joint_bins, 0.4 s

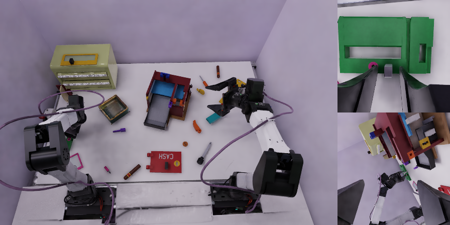R joints -7 76 55 -19 -41 72, 353 -211 223, 66 58 -49, -48 -18 -86, 87. L joints 9 96 52 -33 -43 -71, 291 445 40, 7 70 -71, 100 -10 0, 36. Camera -156 -6 958, 51 -3 -86, -4 -100 1

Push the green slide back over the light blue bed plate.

128 128 128 128 128 128 254 128 129 128 129 129 128 0
